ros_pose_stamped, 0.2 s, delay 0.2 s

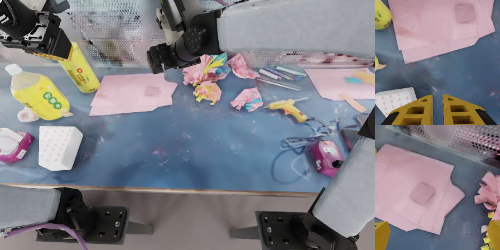R 418 76 195, 66 42 -62, 50 -87 -6, 87. L 308 299 275, 41 -4 -91, -12 -99 0, 5. Camera -17 4 461, 59 3 -81, 3 -100 -2
right_pose: {position: {x: 0.4185, y: 0.0765, z: 0.1951}, orientation: {x: -0.873, y: -0.220, z: -0.413, w: 0.137}}
right_gripper: {position: 0.0871}
left_pose: {position: {x: 0.3080, y: 0.2990, z: 0.2751}, orientation: {x: 0.975, y: -0.058, z: 0.213, w: 0.010}}
left_gripper: {position: 0.0050}

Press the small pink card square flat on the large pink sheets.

right_pose: {position: {x: 0.3911, y: 0.0138, z: 0.2105}, orientation: {x: -0.906, y: -0.176, z: -0.371, w: 0.103}}
right_gripper: {position: 0.0881}
left_pose: {position: {x: 0.3531, y: 0.2708, z: 0.2319}, orientation: {x: 0.963, y: -0.167, z: 0.208, w: 0.031}}
left_gripper: {position: 0.0200}
